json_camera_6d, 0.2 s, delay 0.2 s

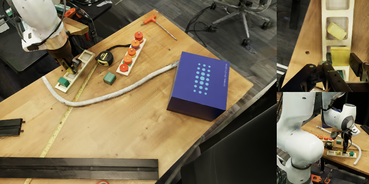R -264 -91 717, -2 43 90, 88 43 -19, 30. Camera 644, 0 -45 -89
{"arm": {"position": [-0.264, -0.091, 0.717], "rotation": [0.468, -0.796, 0.383, 0.883, 0.430, -0.186], "gripper": 0.030}}

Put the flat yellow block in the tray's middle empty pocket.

{"arm": {"position": [-0.269, -0.084, 0.722], "rotation": [0.450, -0.798, 0.401, 0.893, 0.406, -0.195], "gripper": 0.000}}
